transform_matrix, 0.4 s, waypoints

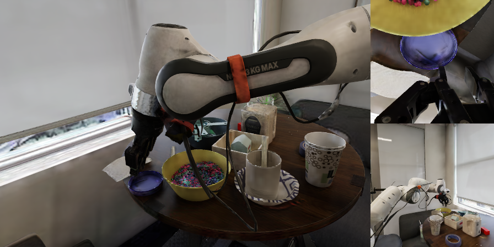R 759 372 80, 29 18 -94, -50 87 1, 32. Camera 292 618 401, 69 -62 -38, -69 -72 -7
matrix: -0.817 -0.501 0.287 0.759 -0.467 0.865 0.180 0.372 -0.339 0.013 -0.941 0.080; gripper: 0.032

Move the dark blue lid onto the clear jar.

matrix: -0.822 -0.485 0.297 0.764 -0.459 0.874 0.158 0.371 -0.336 -0.007 -0.942 0.076; gripper: 0.033
